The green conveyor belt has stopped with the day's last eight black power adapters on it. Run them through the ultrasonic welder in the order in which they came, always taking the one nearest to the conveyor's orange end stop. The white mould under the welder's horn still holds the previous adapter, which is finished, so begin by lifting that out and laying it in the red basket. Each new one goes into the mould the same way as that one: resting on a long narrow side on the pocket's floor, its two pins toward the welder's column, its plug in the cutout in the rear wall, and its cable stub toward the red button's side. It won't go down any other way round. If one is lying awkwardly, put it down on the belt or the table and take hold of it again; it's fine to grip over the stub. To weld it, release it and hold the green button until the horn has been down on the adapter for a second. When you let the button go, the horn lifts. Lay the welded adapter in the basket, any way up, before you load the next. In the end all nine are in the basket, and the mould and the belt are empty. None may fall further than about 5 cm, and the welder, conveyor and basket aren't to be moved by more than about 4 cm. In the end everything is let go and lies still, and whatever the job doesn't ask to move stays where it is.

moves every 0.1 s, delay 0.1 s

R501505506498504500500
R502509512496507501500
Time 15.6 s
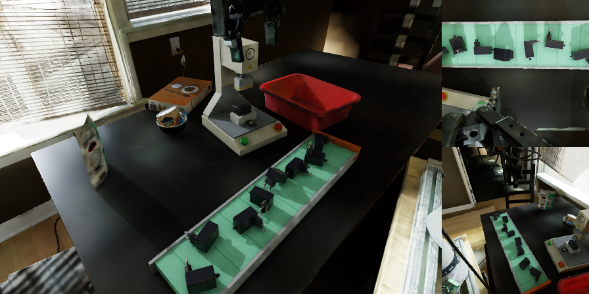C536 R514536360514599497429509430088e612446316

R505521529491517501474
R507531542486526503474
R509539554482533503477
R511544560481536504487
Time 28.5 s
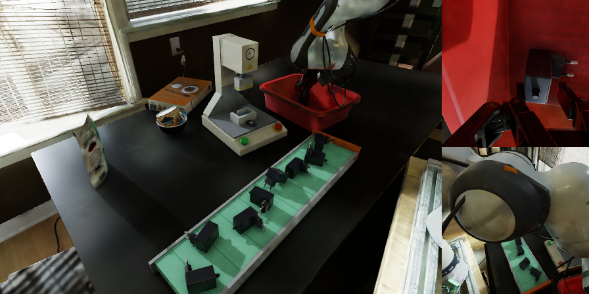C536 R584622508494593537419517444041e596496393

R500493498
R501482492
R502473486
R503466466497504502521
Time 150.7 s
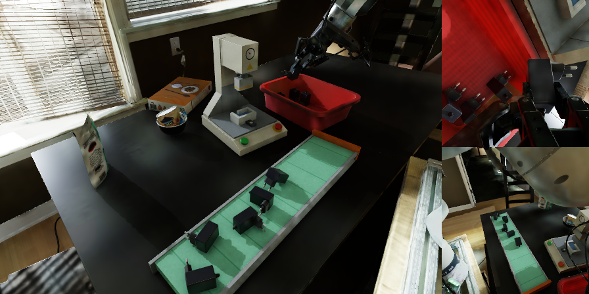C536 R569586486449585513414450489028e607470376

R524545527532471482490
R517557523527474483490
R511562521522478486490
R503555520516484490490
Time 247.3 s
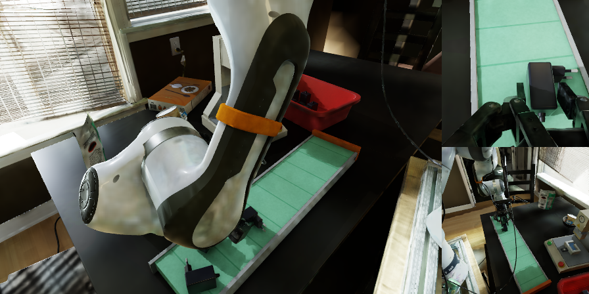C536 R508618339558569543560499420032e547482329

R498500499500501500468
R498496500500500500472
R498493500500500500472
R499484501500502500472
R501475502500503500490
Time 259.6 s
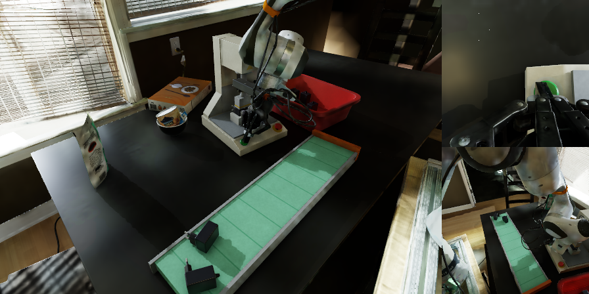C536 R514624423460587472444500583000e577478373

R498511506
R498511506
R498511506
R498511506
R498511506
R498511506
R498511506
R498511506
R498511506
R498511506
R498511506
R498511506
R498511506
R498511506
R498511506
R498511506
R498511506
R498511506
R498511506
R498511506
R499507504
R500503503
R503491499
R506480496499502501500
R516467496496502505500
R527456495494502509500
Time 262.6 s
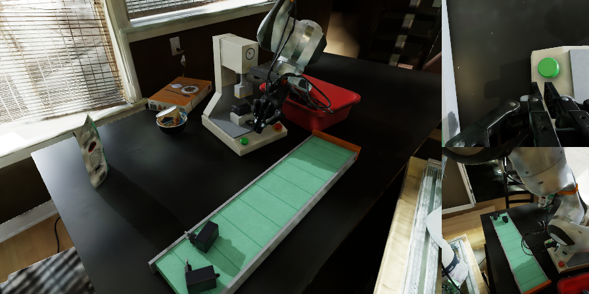C536 R531613427452581467445502584021e588472373

R561444523492500514540
R538445538493499513533
R501459551495498511524
R474475559495498509516
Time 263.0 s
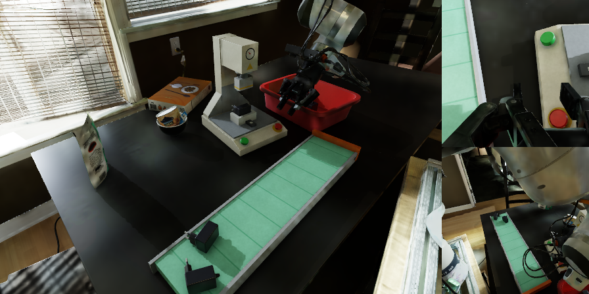C536 R547598438441572464447500585055e598471376

R454498558494498507507
R444515556494498505500
R444525546494498505500
R448528538494498504500
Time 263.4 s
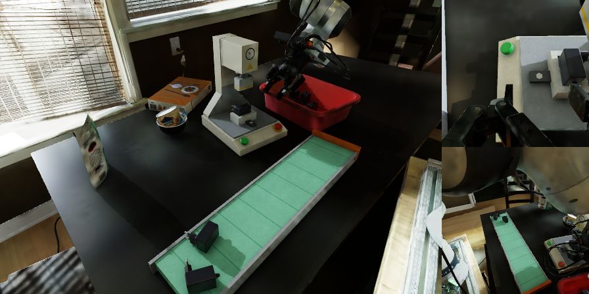C536 R533599455438568462446498584063e596482385

R458525523495499503500
R464520512496499502500
R471514501497499502500
R476510494497499501500
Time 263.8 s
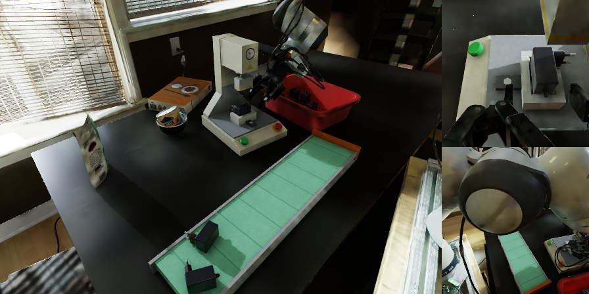C536 R521609460437566459445499584063e592496392

R482505494
R486502495
R491498498
R494495499
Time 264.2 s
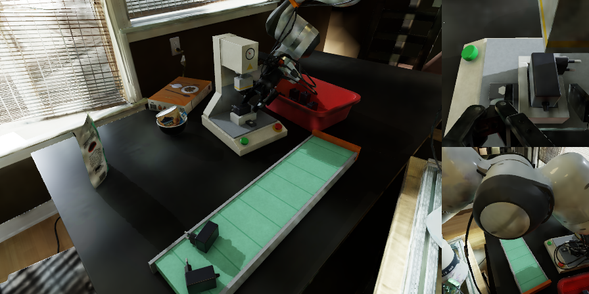C536 R518612458437565458444500583063e591499393

R496494500
R496493500
R496494499
R497494499
R497494499499501501460
R498495499499501501460
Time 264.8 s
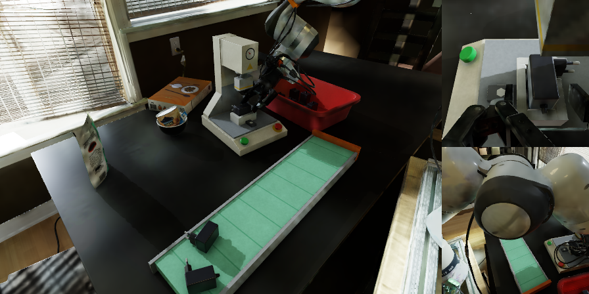C536 R517611459437565458445500583059e590500392

R499496498499501500460
R501496498500500500460
R501496497500500500460
R502496497500499500468
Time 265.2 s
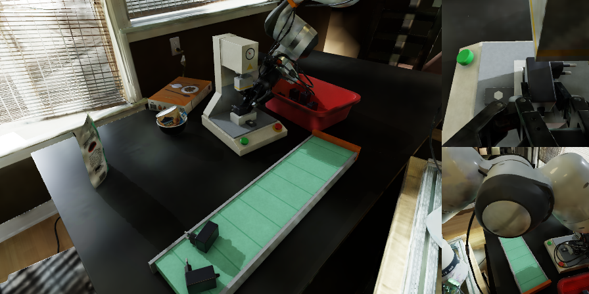C536 R517611459436565459446500584028e590500392

R502496497500499500472
R502497497500499500472
R501498497500500500472
R501499497
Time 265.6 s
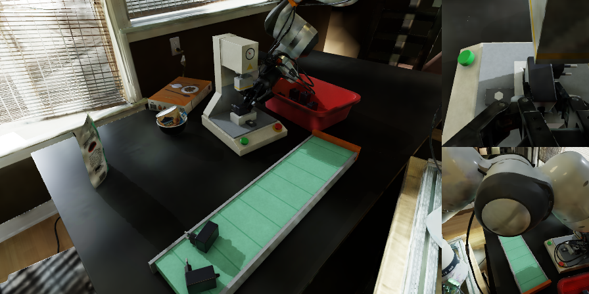C536 R517610459436565458445500584028e589499392

R501500497
R501501498
hold
R501501499
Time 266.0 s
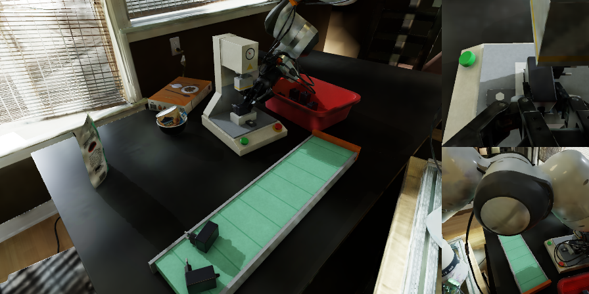C536 R517610459436565458446501584028e590498392

R501501499
R501501499
R501501499
R501501499
R501501499
hold
R501501499
R501501499
R501499499
R501497499
R501491499
R501485499
R506479497
R512475496
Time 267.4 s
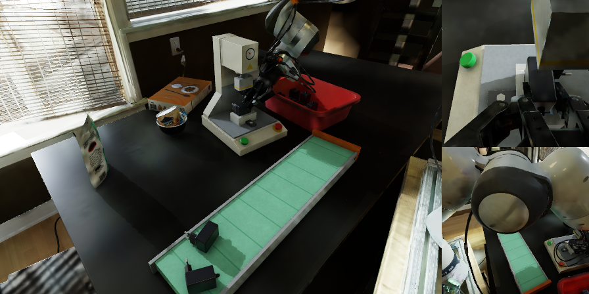C536 R518607458436565459446501584028e591495391

R535474491
R557473486500499499490
R577469487500499496490
R588464490501499494490
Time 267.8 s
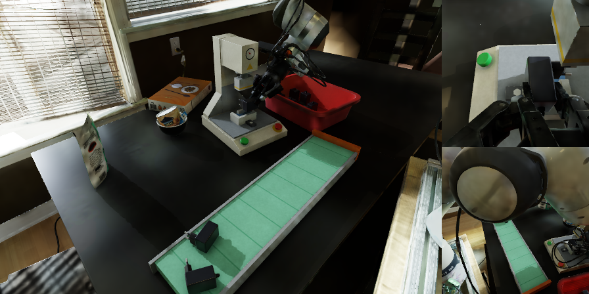C536 R533601455438566459447503585028e595486387

R587456502502499489490
R582450512504498485490
R572447526505498478490
R564447537506499473490
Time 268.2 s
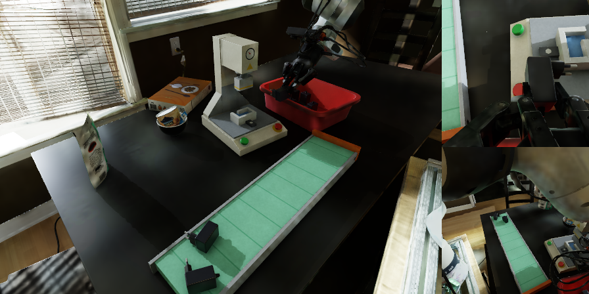C536 R558590457447575460447507584028e601477382

R558454545508500467490
R555462550511501463490
R553478549514501460490
R552490547517500459490
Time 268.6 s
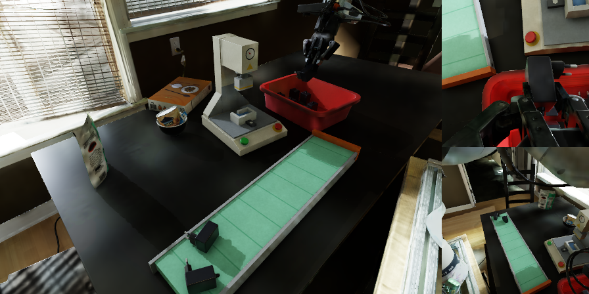C536 R580577468480593470451517586028e599471376

R549508545522499460490
R546520542525498461490
R539537535527495465490
R533547530528493469490
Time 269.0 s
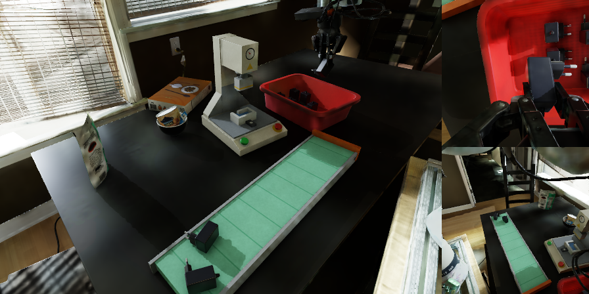C536 R595584478518598494455514588028e593471374

R522557527526491475490
R514564527525489479490
R505560528520490485490
R500555528516491489490
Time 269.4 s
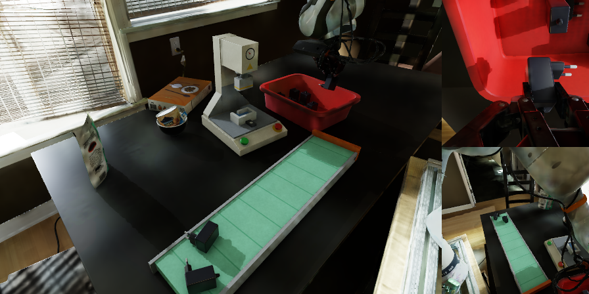C536 R601603481536592516450504586028e585475374

R495541529511493493490
R494530530508495495490
R492523529505496496490
R491520531505497497490
